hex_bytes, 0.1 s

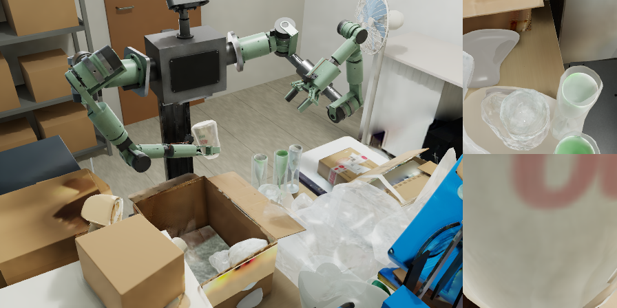R -73 892 1331, 75 35 56, 66 -39 -64, 64. L 218 744 1394, -69 65 -31, -41 0 91, 73. Camera 1188, 0 56 83, 100 0 0

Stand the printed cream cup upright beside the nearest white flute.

7F37368C87918869BD4F3800800800800800800000
